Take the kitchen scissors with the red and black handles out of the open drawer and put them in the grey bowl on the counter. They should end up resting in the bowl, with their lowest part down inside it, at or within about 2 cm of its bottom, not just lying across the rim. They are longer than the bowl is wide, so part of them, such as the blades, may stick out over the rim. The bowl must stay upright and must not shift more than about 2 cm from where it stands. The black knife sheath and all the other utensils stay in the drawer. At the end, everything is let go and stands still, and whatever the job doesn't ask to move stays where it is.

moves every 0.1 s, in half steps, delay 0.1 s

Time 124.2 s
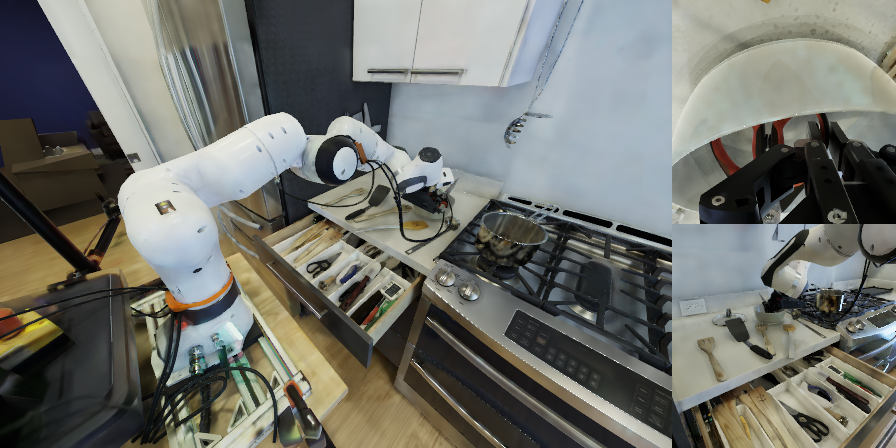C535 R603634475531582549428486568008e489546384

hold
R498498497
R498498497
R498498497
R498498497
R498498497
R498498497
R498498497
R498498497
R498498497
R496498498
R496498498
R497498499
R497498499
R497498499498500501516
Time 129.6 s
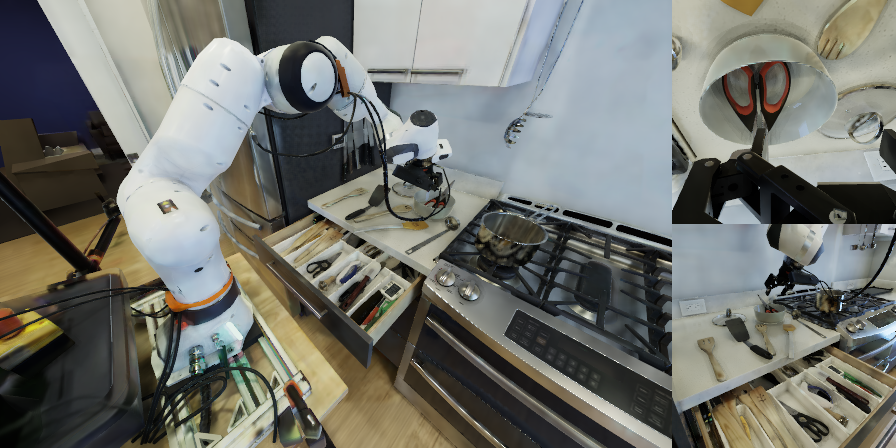C535 R588604463531582548428487568083e478506378

done
